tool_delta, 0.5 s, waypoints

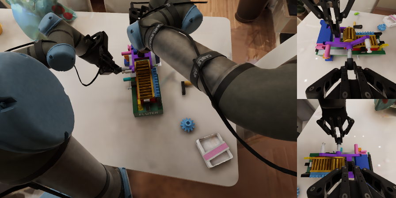R -87 604 552, -43 90 -6, -10 1 99, 15. L -197 644 492, 50 87 4, 10 -1 -99, 22. Camera 758, -7 88 46, 100 8 0

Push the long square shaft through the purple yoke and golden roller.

R500500500500499500485 L512500508500500500478
